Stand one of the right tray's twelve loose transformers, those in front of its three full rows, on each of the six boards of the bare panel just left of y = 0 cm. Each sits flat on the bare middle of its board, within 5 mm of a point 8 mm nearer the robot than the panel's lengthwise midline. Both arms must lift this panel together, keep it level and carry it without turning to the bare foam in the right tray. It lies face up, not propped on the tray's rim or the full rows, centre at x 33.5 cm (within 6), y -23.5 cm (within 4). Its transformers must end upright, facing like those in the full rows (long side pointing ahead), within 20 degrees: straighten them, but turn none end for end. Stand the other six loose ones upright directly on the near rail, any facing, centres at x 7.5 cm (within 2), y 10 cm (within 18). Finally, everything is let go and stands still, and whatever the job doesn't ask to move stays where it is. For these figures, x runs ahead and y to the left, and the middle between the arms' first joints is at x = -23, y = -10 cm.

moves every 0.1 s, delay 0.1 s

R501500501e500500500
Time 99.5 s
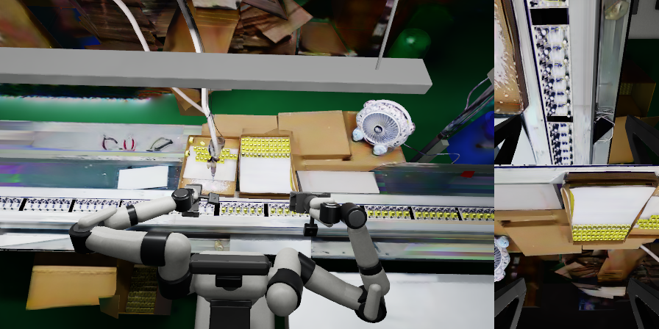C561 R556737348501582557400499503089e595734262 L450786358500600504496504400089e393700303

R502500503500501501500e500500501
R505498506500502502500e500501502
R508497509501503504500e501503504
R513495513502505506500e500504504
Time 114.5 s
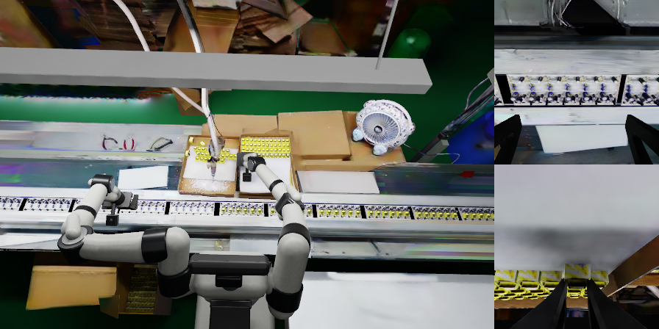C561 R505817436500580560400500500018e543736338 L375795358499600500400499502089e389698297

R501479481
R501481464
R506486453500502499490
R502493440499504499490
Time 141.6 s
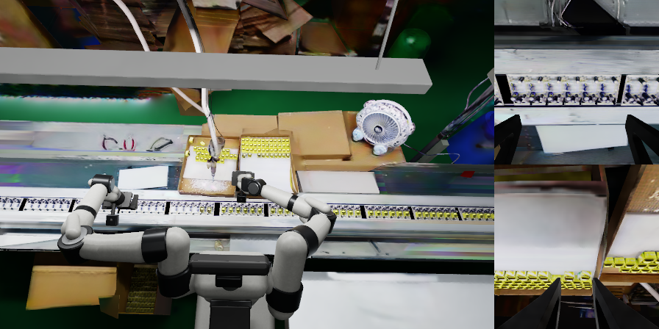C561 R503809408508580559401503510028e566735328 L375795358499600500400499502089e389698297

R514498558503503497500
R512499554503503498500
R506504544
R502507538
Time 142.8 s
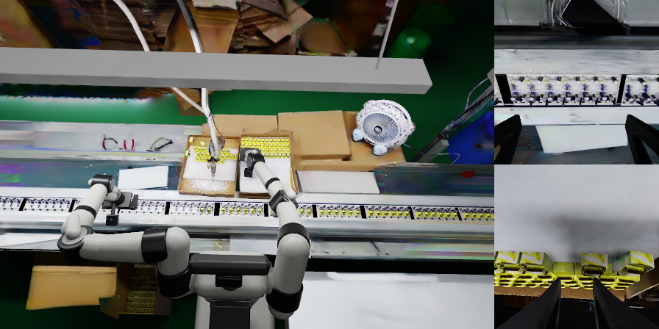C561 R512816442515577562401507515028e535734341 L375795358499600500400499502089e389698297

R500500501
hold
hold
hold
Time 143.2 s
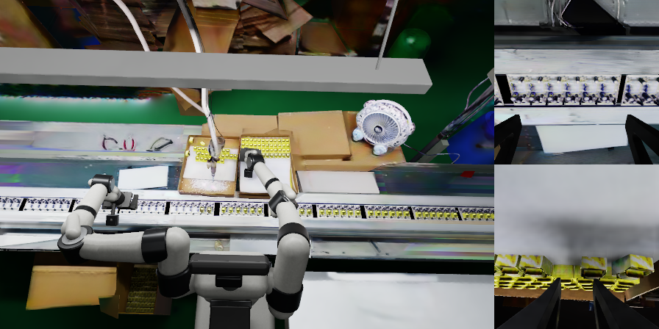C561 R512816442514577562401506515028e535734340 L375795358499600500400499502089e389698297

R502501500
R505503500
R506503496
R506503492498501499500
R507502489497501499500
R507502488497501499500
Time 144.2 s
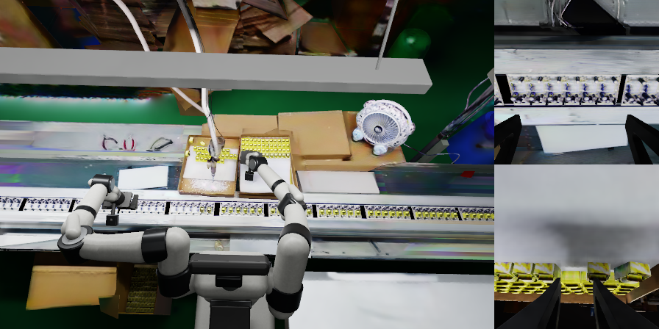C561 R513816437514579559401505516028e543735338 L375795358499600500400499502089e389698297

R504489498
R503491500
R501498498499498500500
R498501497498497501500
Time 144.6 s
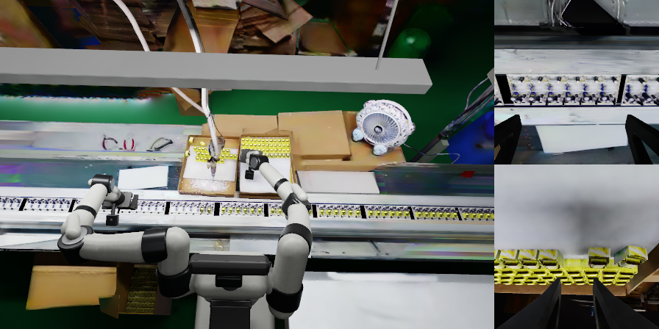C561 R514813437513579559401505516028e546734338 L375795358499600500400499502089e389698297

R493502497498495503500
R490501499498493505500
R494504499499495503500
R499505500
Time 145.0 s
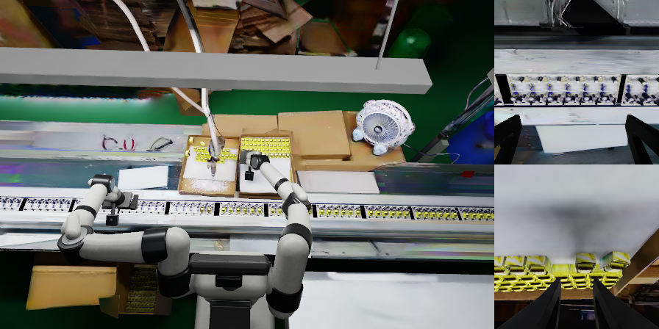C561 R511814436505581558400500509028e546734338 L375795358499600500400499502089e389698297

R498503499
hold
hold
hold
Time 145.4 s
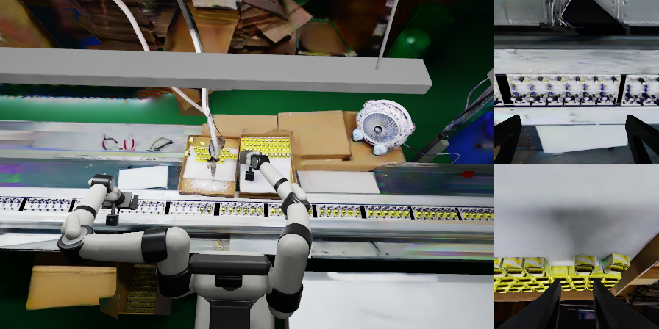C561 R511814436505581559400500507028e545734339 L375795358499600500400499502089e389698297

R501497502
R502494504500500499500
R504494511503500496500
R506496517504500493500
R502501512503500496500
R495503506
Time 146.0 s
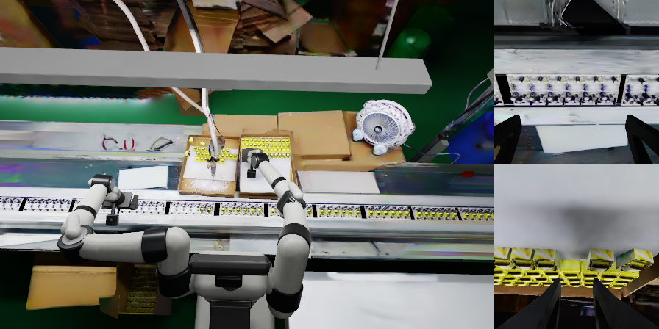C561 R514814440511579561401507509028e542733340 L375795358499600500400499502089e389698297

R495503502
R498502500
hold
hold
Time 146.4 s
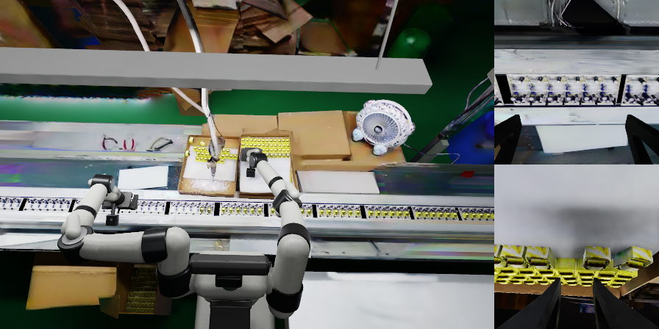C561 R513814441510578562401506508028e538733340 L375795358499600500400499502089e389698297

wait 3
R500500500500503499500
R500501500500505499500
R499503500500505500500
R500506499501505500500
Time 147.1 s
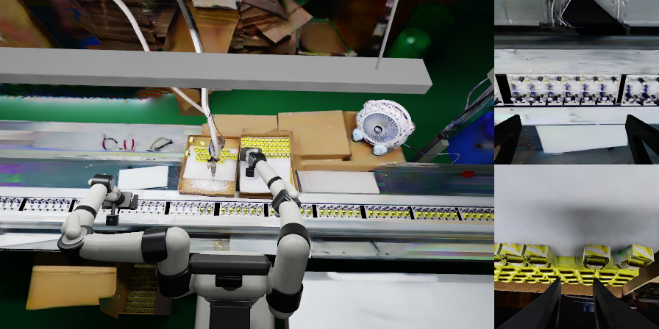C561 R513814442513577562401507511028e537733340 L375795358499600500400499502089e389698297

R501507498501503500500
R500508498
R500505499
R499502499
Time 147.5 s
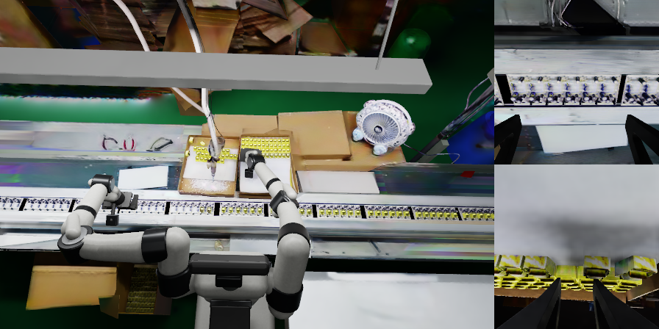C561 R513816442515577562401507515028e536734340 L375795358499600500400499502089e389698297

R499502499
hold
R499501499
R500501498
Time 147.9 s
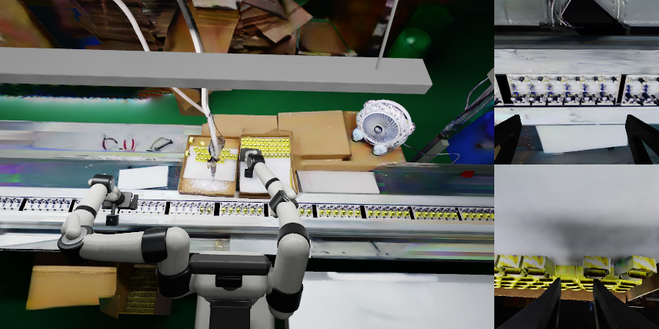C561 R513816442515577562401507515028e536734340 L375795358499600500400499502089e389698297

R500501499
R501502499
hold
R502501499
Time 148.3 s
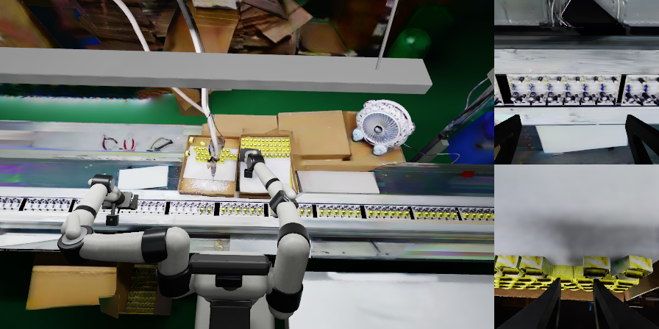C561 R512816442514577562401506515028e536734340 L375795358499600500400499502089e389698297

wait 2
R503502500
R505503500
R505504496
R505503492
R507504488497501499500
R508504487496501499500
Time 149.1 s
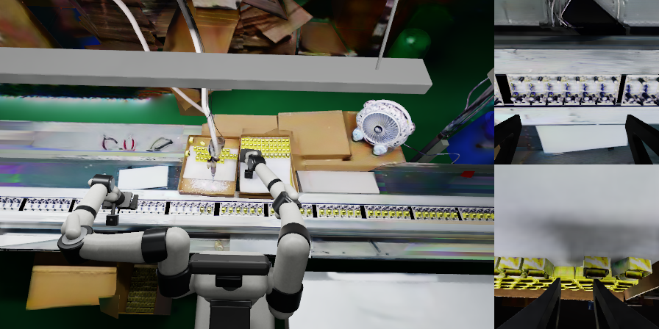C561 R513816440513577563401505515028e539735340 L375795358499600500400499502089e389698297

R507503488496500499500
R507503488496500499500
R505496492
R505490495
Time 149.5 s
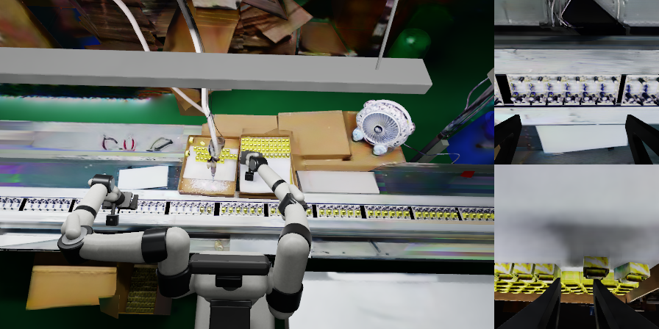C561 R514816437513579560401505515028e544735338 L375795358499600500400499502089e389698297

R504489499
R503489502
R498492501500499501500
R495496499499498502500
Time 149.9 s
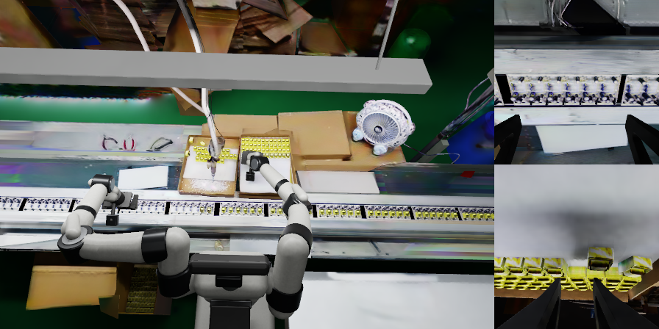C561 R515814436514580559401506516028e547734338 L375795358499600500400499502089e389698297

R490499498498496504500
R486498499498495506500
R490500500499496504500
R495502501
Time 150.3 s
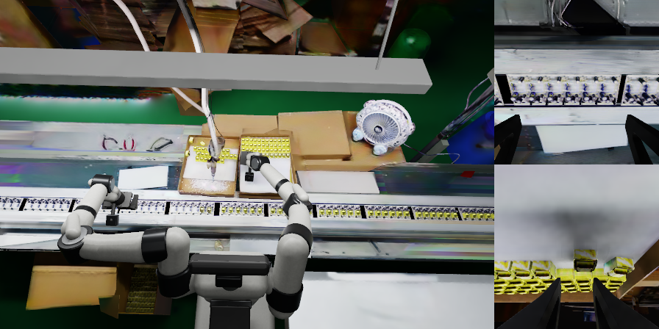C561 R511815435507582557401501511028e547734338 L375795358499600500400499502089e389698297

R496501500
R496498501
R497498501
R497498501
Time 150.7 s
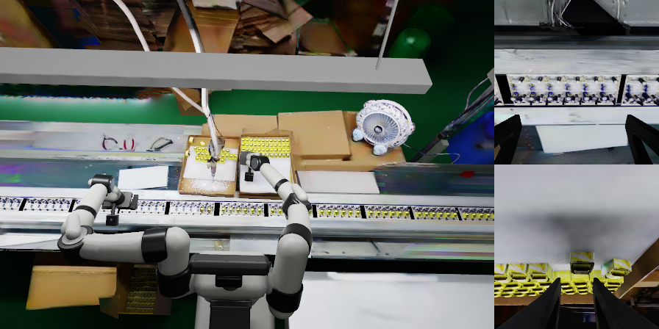C561 R511815435506582557401500510028e547734338 L375795358499600500400499502089e389698297

R498498501
R498498501
R499498500
R499498500
hold
R500502500500501500509
R500504500501502500509
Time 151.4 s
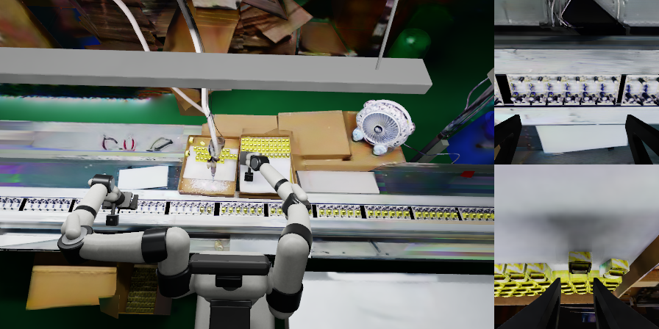C561 R511815435506582557400500510029e546734338 L375795358499600500400499502089e389698297

R498505501501502500506
R499507501
R500506501501501500500
R500505501
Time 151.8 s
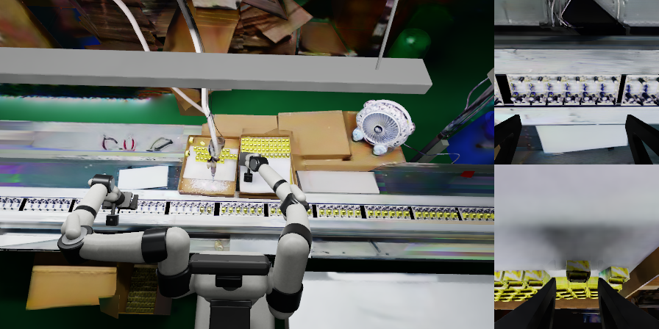C561 R510817435507582557401501511036e545735338 L375795358499600500400499502089e389698297

R499504501
hold
R499499502
R499498502
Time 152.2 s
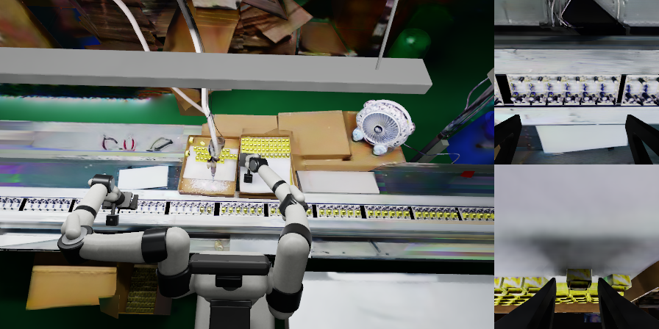C561 R510819435507582557401501511036e544736338 L375795358499600500400499502089e389698297

R500499502
hold
hold
R500500500501500500474
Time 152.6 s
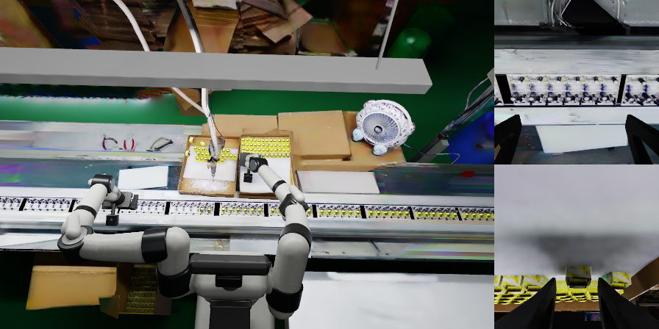C561 R510818435507581558401500512036e544736338 L375795358499600500400499502089e389698297

R500500500501500500474
R501501499500500500485
R500500499500500500493
R500500499500500500493
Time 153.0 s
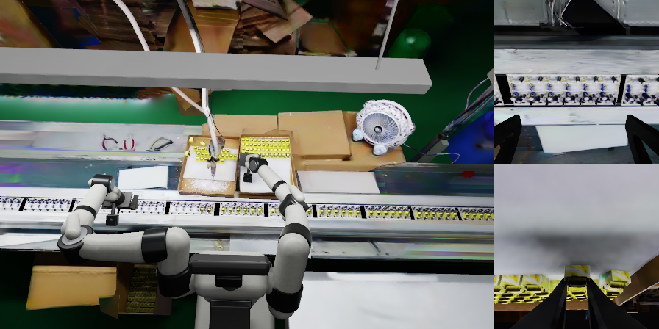C561 R510818435507581559401500512017e544736338 L375795358499600500400499502089e389698297

R501500499500500500493
R502501499
hold
R499495498
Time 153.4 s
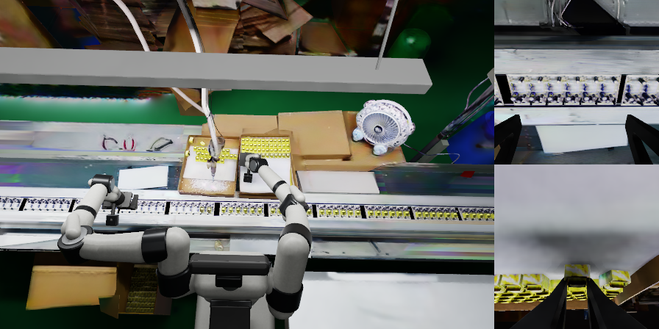C561 R510818435507581559401500512017e545736338 L375795358499600500400499502089e389698297

R499489497
R500483490
R502479483
R498481468
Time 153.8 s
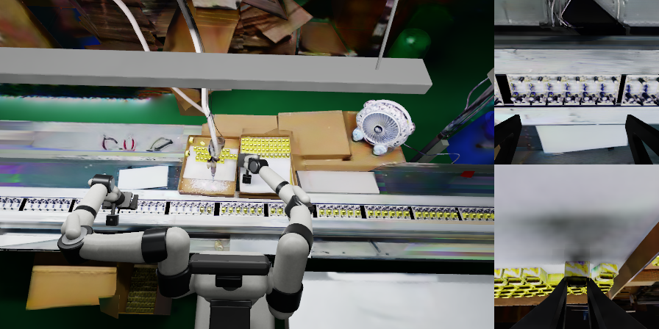C561 R508814431505581559401499511017e551735336 L375795358499600500400499502089e389698297

R496485456500500499490
R486491444499498499490
R481495442500497499490
R473498441499497500490
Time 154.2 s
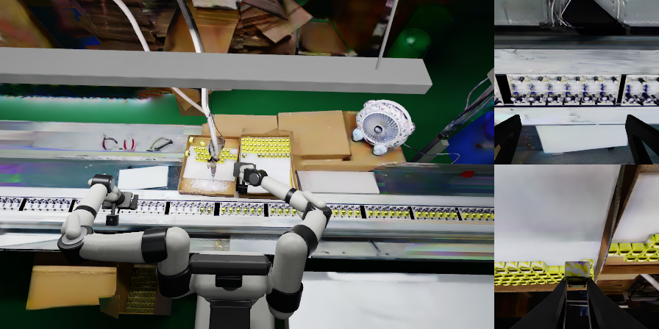C561 R502807413505580560400500508017e564734330 L375795358499600500400499502089e389698297

R469498443499497500490
R457499455
R447501464
R437503468
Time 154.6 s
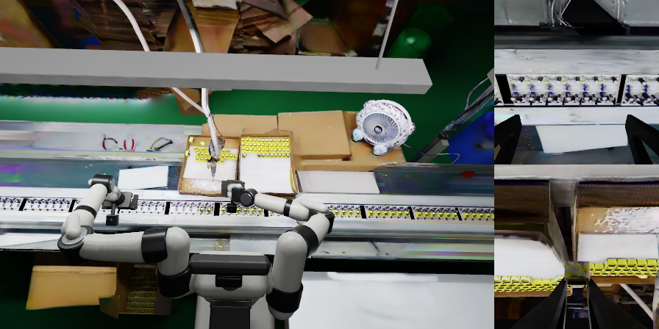C561 R487808392504581559400500506017e564737327 L375795358499600500400499502089e389698297

R433504467
R435508468
R436509468
R440510470
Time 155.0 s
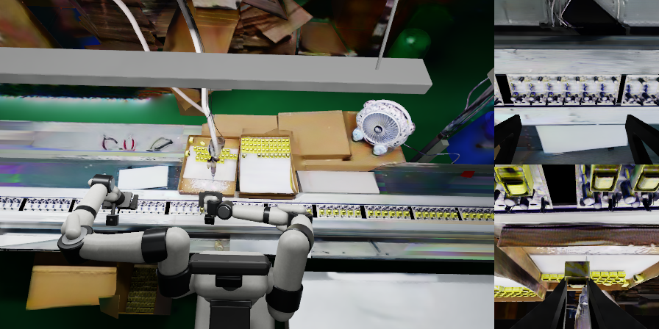C561 R463811379503581559400500506017e549748328 L375795358499600500400499502089e389698297

R443510472
R460514482
R474517489
R490516497
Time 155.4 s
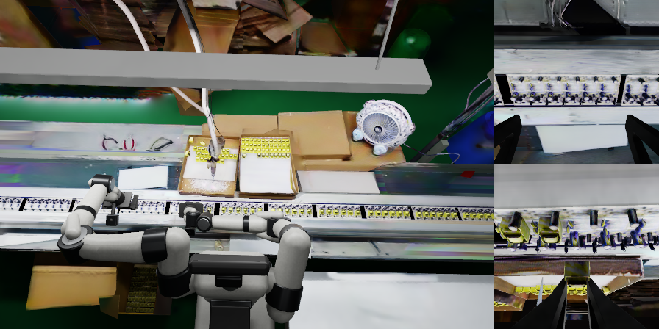C561 R444817370503581559400500505017e533755326 L375795358499600500400499502089e389698297

R496514500
R496506500
R497500500e497496503
R497498501e498496503
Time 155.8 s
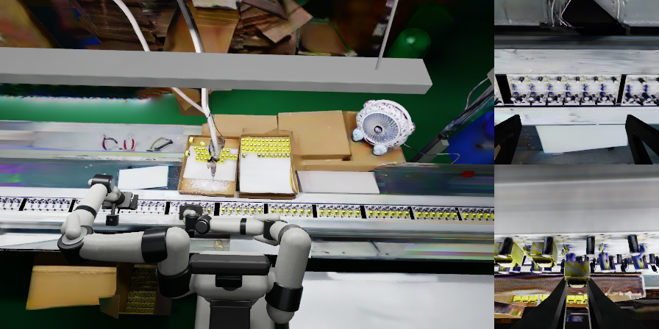C561 R444822369504581558400500506017e530757325 L375795358499600500400499502089e389698297

R498498502
R498498502
R498498502
R498499502
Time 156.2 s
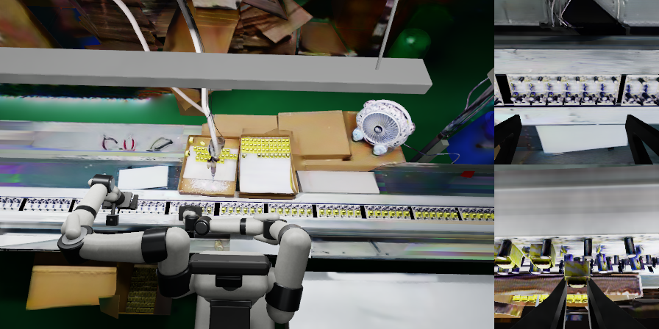C561 R443822369503581559400500505017e530757325 L375795358499600500400499502089e389698297

R499499502
hold
hold
hold
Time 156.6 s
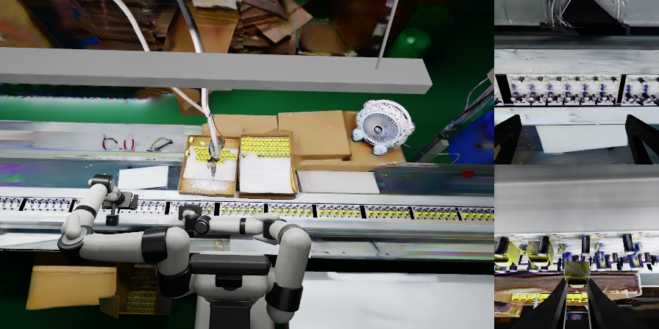C561 R443822369503581559400500505017e529757325 L375795358499600500400499502089e389698297

R500497502
R500494504
R500498504
R500503501
R500504499
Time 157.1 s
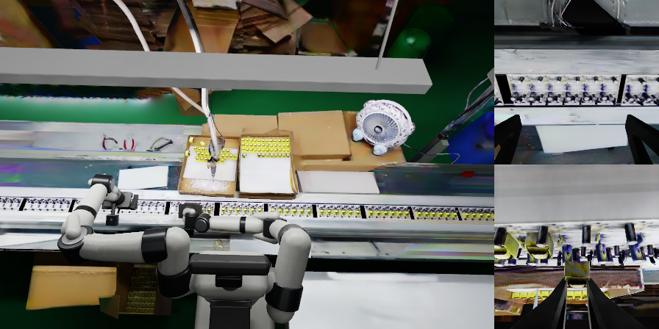C561 R443821371503581559400499506017e529756326 L375795358499600500400499502089e389698297

R500503499
R500502498
R500502498
R500502498
R500502498
R500501498
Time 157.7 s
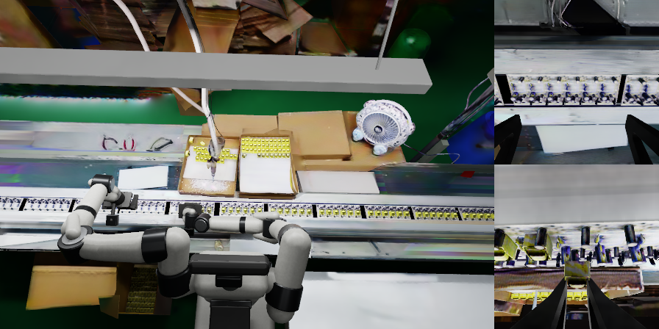C561 R443821371503581559400499506017e529756326 L375795358499600500400499502089e389698297

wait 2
R500501499
R500502498
R501503498
R501504500
R501505500
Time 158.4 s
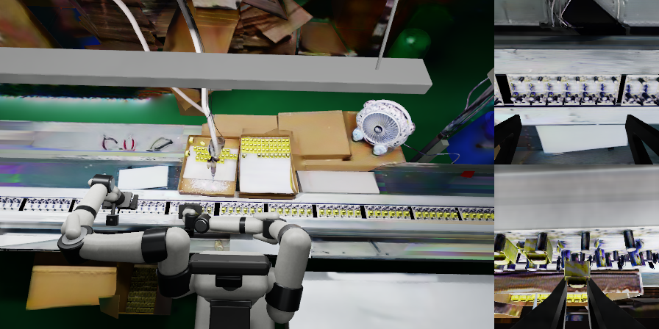C561 R443822370503581559400500506017e529756326 L375795358499600500400499502089e389698297

R500505500
R499505500
R498505500
R499506500
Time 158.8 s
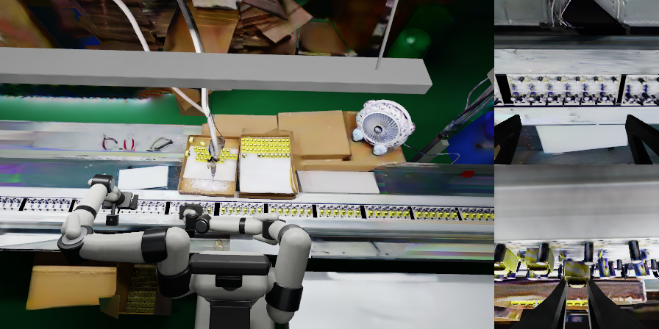C561 R443825370503581558400500506017e529757325 L375795358499600500400499502089e389698297

R498507500
R499504500
hold
R498498500
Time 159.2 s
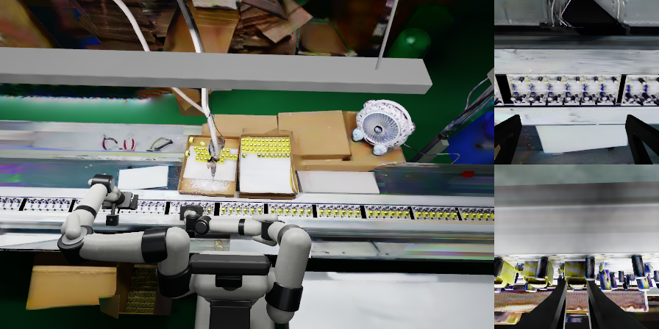C561 R443827370503581558400500505017e528758324 L375795358499600500400499502089e389698297

hold
R498499501
hold
hold
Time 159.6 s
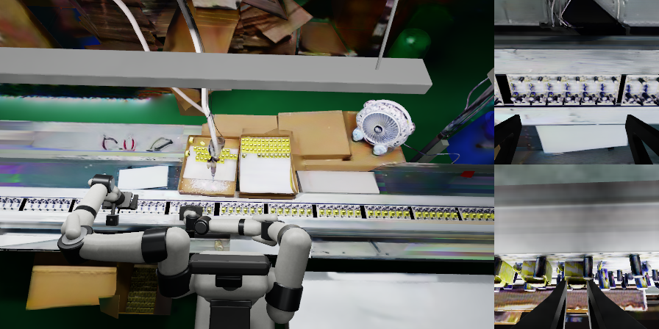C561 R443827370503581559400500505017e528758324 L375795358499600500400499502089e389698297

hold
hold
R500500500500500500514
R500499500500500500512
R500499500500500500510
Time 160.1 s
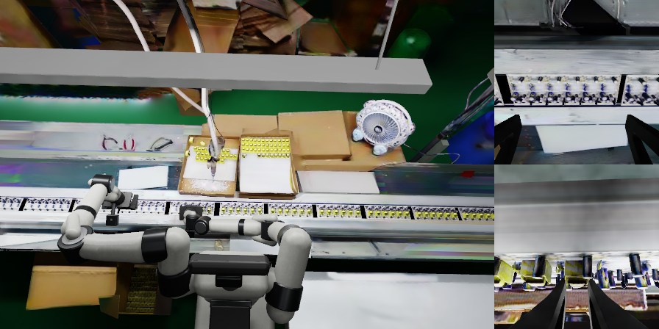C561 R443827371503581559400500505023e528758324 L375795358499600500400499502089e389698297

hold
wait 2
R501495500
R501490500
R502481501
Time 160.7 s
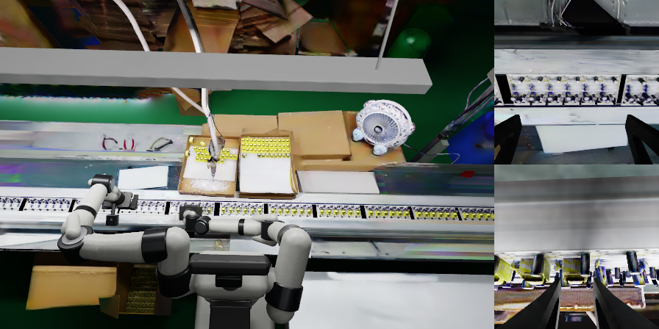C561 R442825370502581559400499505028e528757325 L375795358499600500400499502089e389698297

R507478504
R526479513497501499500
R543481521496502499500
R561484531496504498500
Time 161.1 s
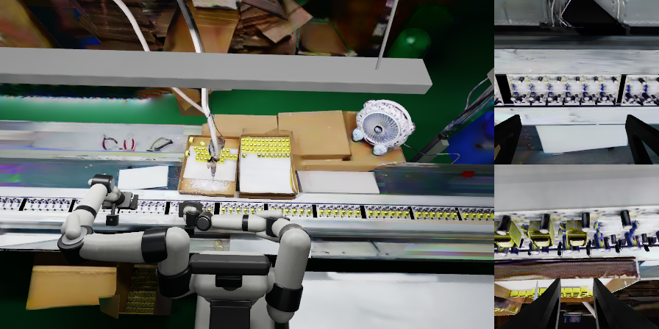C561 R446816372500582557400497505028e534754327 L375795358499600500400499502089e389698297

R565486529494503497500
R566488531496502498500
R565490532
R567496531
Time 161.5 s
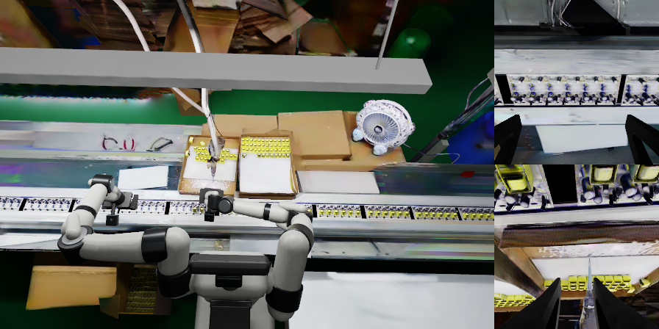C561 R470810384503585553400499509028e553744329 L375795358499600500400499502089e389698297

R567497531
R563497538
R559498542501500498500
R556500547503500496500
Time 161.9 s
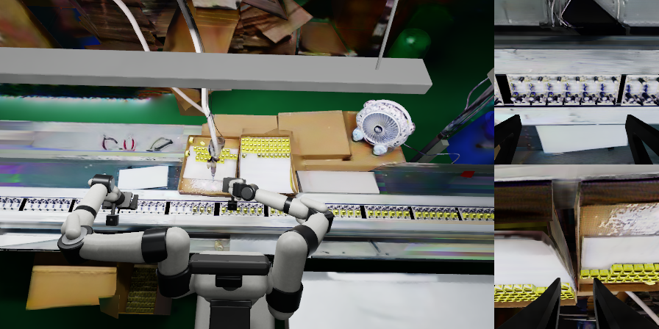C561 R494808397504585553400499508028e566736328 L375795358499600500400499502089e389698297

R553501548504500496500
R550500550505500496500
R549499550505500496500
R543499548504500497500
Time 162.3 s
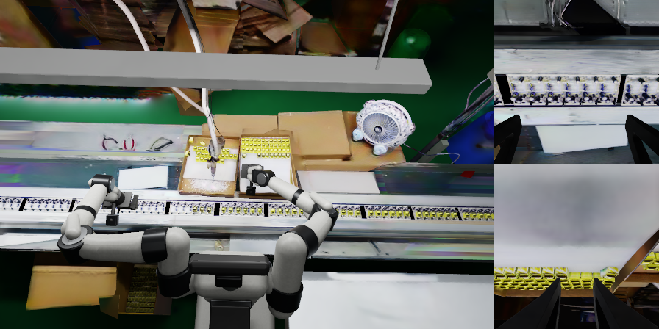C561 R516809417508581558400504509028e567731329 L375795358499600500400499502089e389698297

R534500546504499498500
R520503542503499499500
R509507537
R497510526
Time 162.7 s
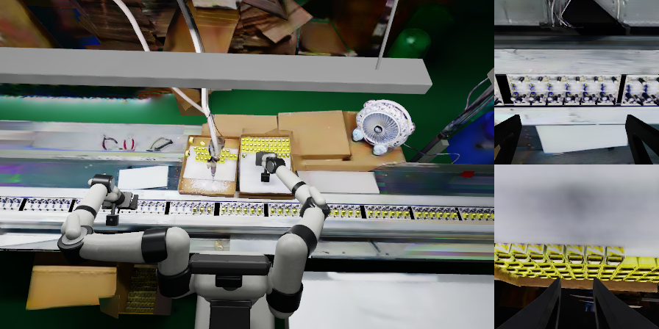C561 R531811435512578562401507510028e560731334 L375795358499600500400499502089e389698297

R491511517
R491511507
R494511501500499500500
R497509500
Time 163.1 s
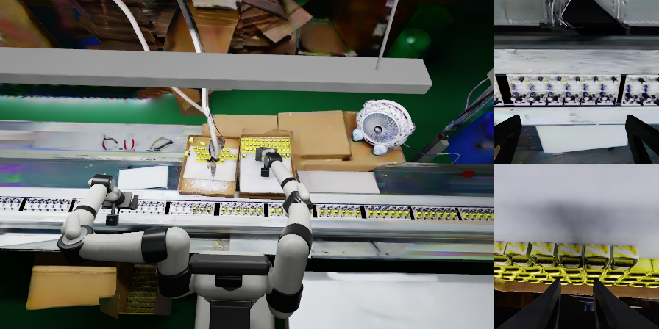C561 R530814442511577563401507509028e547732339 L375795358499600500400499502089e389698297

R500509499
R500504499
R499501499
R500502499
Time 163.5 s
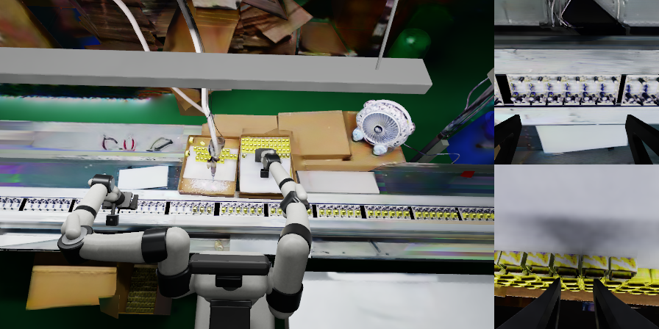C561 R530816442511577563401507508028e545733339 L375795358499600500400499502089e389698297

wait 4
R502502499
R505503499
R505504497
R505504494
R504504490498500499500
